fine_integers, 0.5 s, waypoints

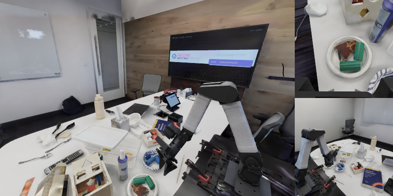R 314 128 88, 24 67 -70, 92 -39 -6, 40. Camera 87 534 648, 62 -71 -34, -75 -66 3
31449,12827,8801,-21277,-13647,-8446,4045

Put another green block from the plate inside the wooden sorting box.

32817,13367,8251,-20583,-14464,-8819,4168
